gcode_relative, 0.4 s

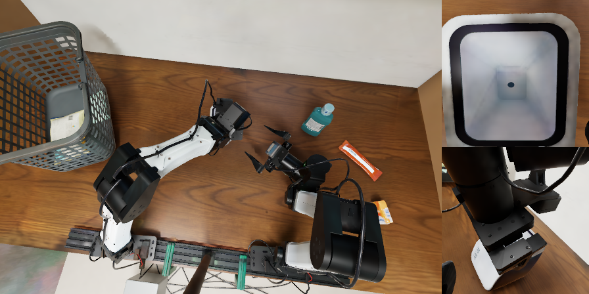R 336 -142 167, 60 80 -5, 74 -53 42, 96. L 426 -27 81, 59 2 -81, -1 -100 -3, 95. Camera 66 -46 800, 36 2 -93, 8 -100 1

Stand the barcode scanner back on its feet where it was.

T1 G91 G1 X0.0 Y0.0 Z0.0 A0.0 B0.0 C0.0 S96.6
T2 G91 G1 X-19.0 Y-0.9 Z25.1 A0.3 B-0.1 C0.1 S96.6
